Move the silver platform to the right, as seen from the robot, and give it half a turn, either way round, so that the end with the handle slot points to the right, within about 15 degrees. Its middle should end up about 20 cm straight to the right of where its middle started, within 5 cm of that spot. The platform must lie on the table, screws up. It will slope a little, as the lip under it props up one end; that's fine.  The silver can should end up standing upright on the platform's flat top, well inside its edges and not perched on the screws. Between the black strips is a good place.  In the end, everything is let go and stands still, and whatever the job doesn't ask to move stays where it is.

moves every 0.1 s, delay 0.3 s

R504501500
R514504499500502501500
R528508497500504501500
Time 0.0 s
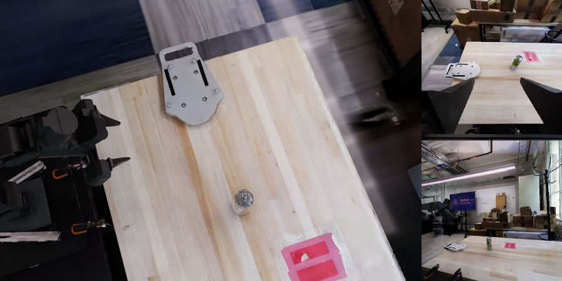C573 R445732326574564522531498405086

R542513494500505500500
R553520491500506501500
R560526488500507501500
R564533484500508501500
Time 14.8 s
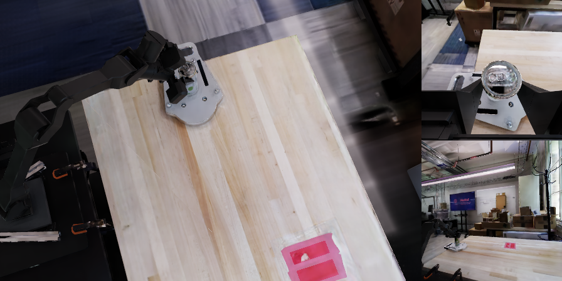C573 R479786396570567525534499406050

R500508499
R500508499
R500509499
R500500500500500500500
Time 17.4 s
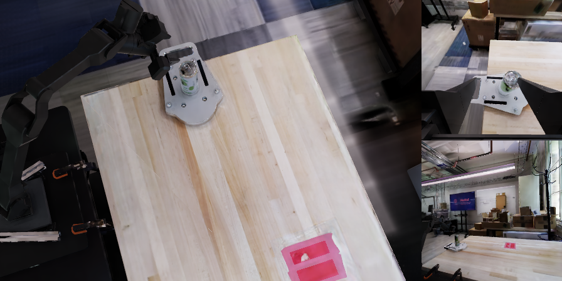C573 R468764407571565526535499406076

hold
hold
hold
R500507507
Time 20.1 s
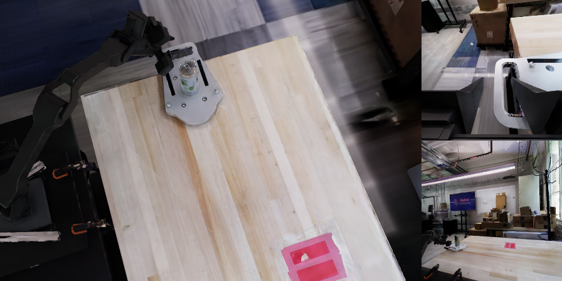C573 R467809432572560534537508407030

R501505501500500500492
R501504501
R501505500
R501505500
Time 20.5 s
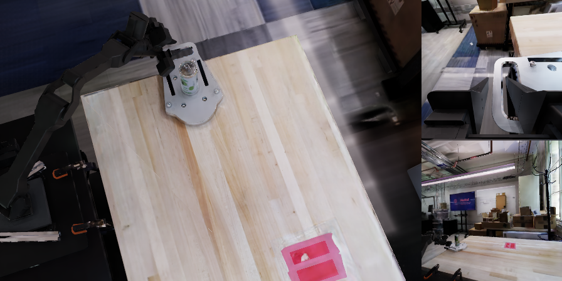C573 R468811432572560534537508407032

R501505500
R501505501
R501505501
R501503500
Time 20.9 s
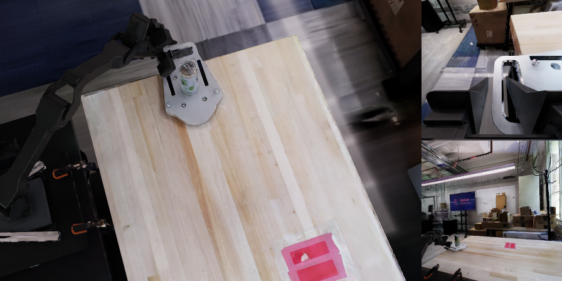C573 R468813432572560534537509407033

R500503499
R499503499
R500502499
R499503499
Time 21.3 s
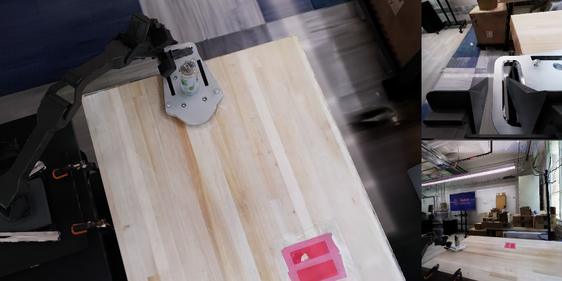C573 R469813433572560535537509407033

R499502499
R500502499
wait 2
R500501499500500500494
R499501500500500500494
R499502500499500500488
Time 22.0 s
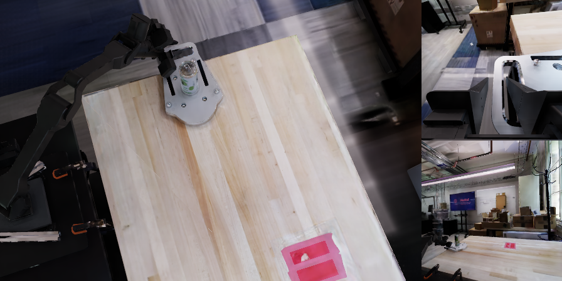C573 R469813433572560535537509407033

R497497504501499500488
R498499503501499501488
R500500500500500501490
R500499500500500500490
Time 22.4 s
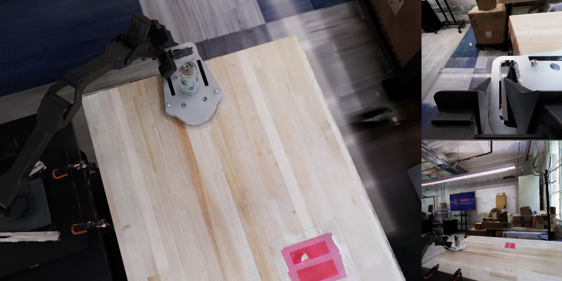C573 R469813432573560534536508407019

R499500500500500500494
R499501500500500500494
R498488499500500500494
R497474498500500500504
